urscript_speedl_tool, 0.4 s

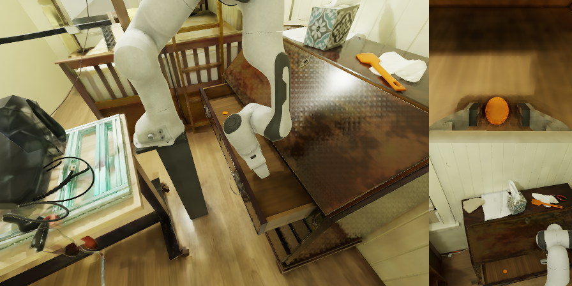R 137 620 469, 40 91 11, 26 0 -96, 47. Camera 528, -6 72 70, 100 9 0

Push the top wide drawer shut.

speedl(in_tool([0.014, -0.002, -0.195, 0.00, 0.00, 0.00]), a=5)
rq_move(96)
